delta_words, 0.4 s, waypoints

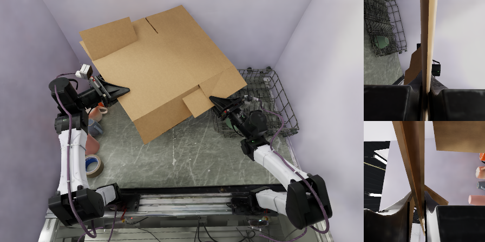R 120 610 504, -59 -21 78, -18 98 13, 15. L -200 534 485, 76 2 64, 19 -96 -20, 3. Camera 956, 0 83 55, 100 0 0

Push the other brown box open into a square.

R right 4 up 17 near 4 tipaway 3 cw 1 close 15 L down 2 near 1 tipnear 1 close 3
